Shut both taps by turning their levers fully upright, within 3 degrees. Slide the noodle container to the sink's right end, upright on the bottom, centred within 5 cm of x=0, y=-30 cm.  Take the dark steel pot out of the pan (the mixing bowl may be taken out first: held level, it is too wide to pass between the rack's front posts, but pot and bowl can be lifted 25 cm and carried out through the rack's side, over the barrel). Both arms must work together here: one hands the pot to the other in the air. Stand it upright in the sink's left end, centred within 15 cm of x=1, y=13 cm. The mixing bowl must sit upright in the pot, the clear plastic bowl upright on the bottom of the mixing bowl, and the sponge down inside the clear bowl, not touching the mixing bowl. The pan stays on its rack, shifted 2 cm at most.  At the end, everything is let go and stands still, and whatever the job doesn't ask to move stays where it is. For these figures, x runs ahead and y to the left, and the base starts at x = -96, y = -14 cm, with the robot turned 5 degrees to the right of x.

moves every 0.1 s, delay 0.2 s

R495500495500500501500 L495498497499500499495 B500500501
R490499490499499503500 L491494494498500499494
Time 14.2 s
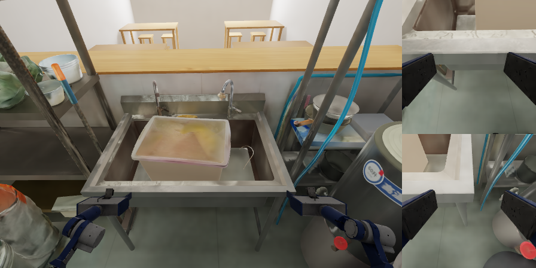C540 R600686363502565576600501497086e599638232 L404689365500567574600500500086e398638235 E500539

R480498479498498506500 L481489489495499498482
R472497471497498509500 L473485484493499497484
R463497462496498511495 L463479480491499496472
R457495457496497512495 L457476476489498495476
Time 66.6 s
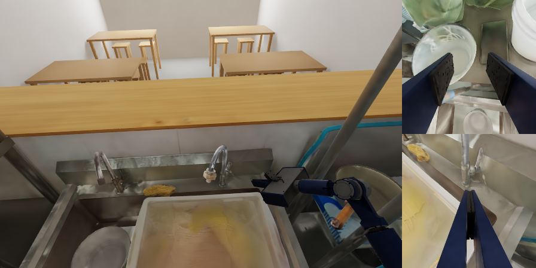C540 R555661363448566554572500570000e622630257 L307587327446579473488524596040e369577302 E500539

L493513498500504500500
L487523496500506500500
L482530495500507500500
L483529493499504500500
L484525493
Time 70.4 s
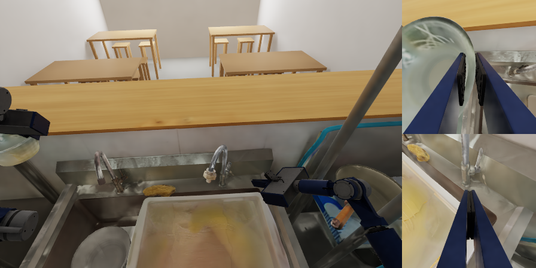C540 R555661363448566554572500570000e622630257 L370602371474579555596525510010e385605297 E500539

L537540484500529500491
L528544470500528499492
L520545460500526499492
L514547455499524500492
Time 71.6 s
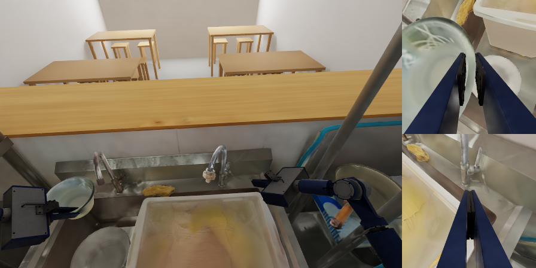C540 R555661363448566554572500570000e622630257 L398655327542580544543525413009e383631237 E500539

L509549458499520499492
L507553467500516500492e499495476
L506557474500512500492e500496482
L504560483499507500492
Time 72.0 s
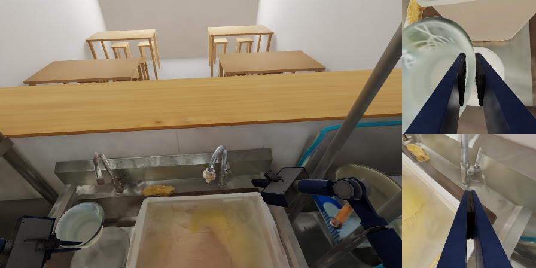C540 R555661363448566554572500570000e622630257 L401679308554580527511525404009e383630223 E500539

L501561492
L501552498
L501544500
L500531501
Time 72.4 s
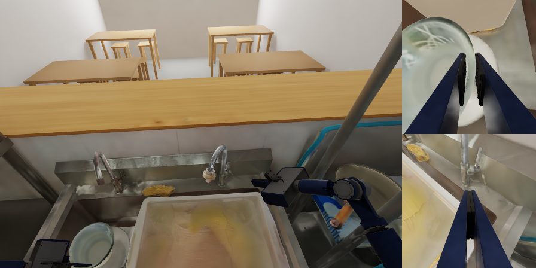C540 R555661363448566554572500570000e622630257 L402702302556580522505523403009e385630220 E500539

L500521501
L500516501
L501514500
L501512501
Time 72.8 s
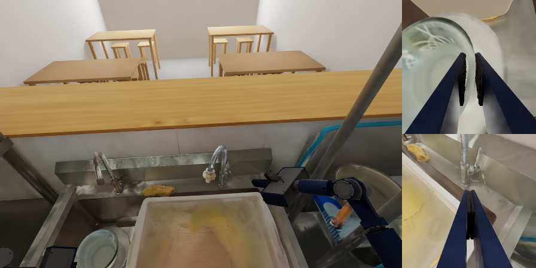C540 R555661363448566554572500570000e622630257 L401716302556580522505523403009e386632223 E500539

L500511501
L500506500
hold
hold
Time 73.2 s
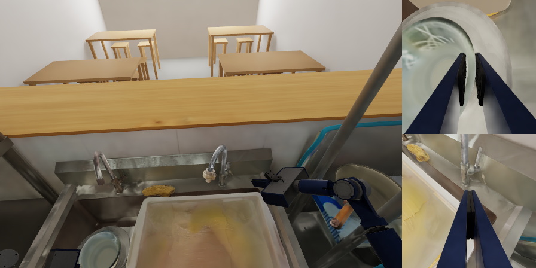C540 R555661363448566554572500570000e622630257 L402719302556580522504525403009e387632225 E500539

hold
L499501501500500500518
L499501501500500500518
L500500500500500500506
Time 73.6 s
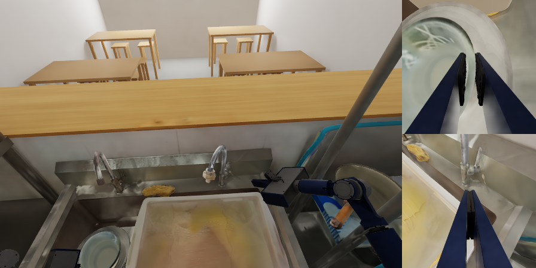C540 R555661363448566554572500570000e622630257 L402720302556580522504524403015e387632225 E500539

hold
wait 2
L496494499
L492489497
L487477495
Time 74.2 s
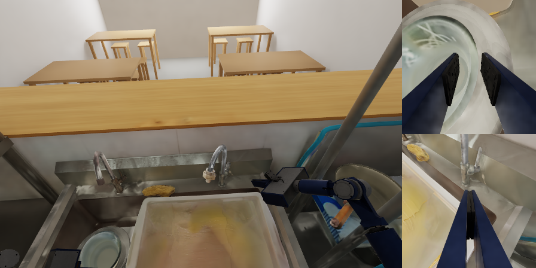C540 R555661363448566554572500570000e622630257 L402719303556580522505524403026e386632225 E500539

L483466493
L485454496
L488444500
L492440503500501500500
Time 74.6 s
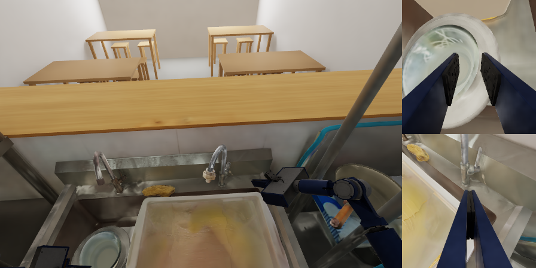C540 R555661363448566554572500570000e622630257 L396707301556580523505524403026e382629222 E500539

L495439504500502501500
L510443507498505502506
L524447512496507503506
L536455515495509504509
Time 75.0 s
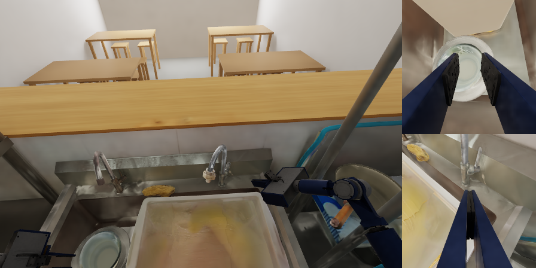C540 R555661363447566554572500570000e622630257 L395678303556581519502522402030e374626224 E500539

L543461517495511505507
L546463518495511505509
L547463519496511505507
L546464520496511506509e494483574
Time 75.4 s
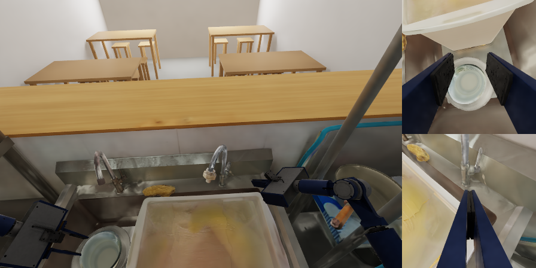C540 R555661363448566554572500570000e622630257 L414660309553585504487513402044e369622244 E500539

L546465522496510506508e504479579
L543476534498507507509
L541486545500503508507
L530502552503498508500
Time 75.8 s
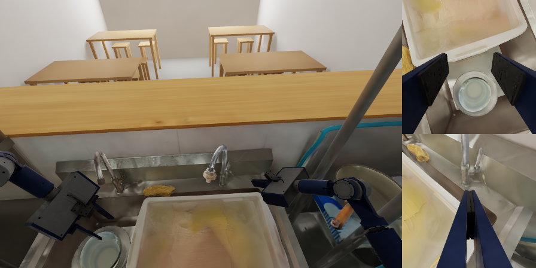C540 R555661363448566554572500570000e622630257 L432648317545589492474505404056e370617270 E500539

L519517556506494508500
L511527555507491508500
L508530554508490507500
L506532554508490507500
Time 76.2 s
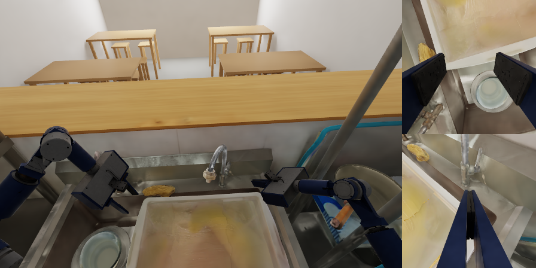C540 R555661363448566554572500570000e622630257 L443651339533594499479507403060e383613289 E500539

L506532553508490507500
L505526545507492506500
L505522538506493505500
L504515527504495503500
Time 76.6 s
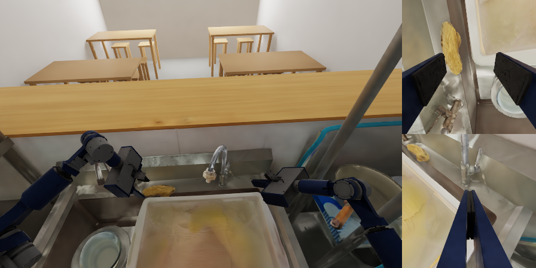C540 R555661363448566554572500570000e622630257 L446665362522596515492517402060e392613294 E500539

L503509516502497502500
L501504508
L501501502
hold
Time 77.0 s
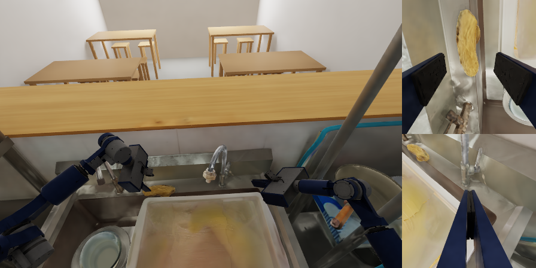C540 R555661363448566554572500570000e622630257 L448671372517596521498522402060e398612296 E500539

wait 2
L501505501
L502510502
L505520505500498500500
L507528507
